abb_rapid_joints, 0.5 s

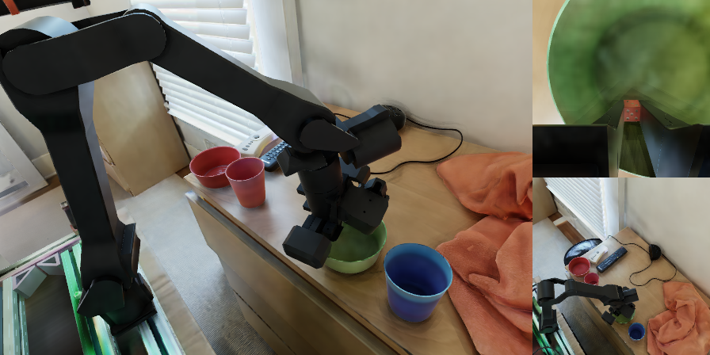R joints -19 105 61 -37 -7 51, 335 -90 19, 20 7 -98, -91 -35 -21, 11. Camera 100 -363 430, 34 71 -61, 82 -54 -17
MoveAbsJ [-18.8,104.9,61.3,-36.9,-7.4,50.8], vmax, fine, tool0;
g_MoveTo 10.9;

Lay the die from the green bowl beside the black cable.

MoveAbsJ [-19.4,100.8,63.7,-43.2,-7.4,50.2], vmax, fine, tool0;
g_MoveTo 5.4;
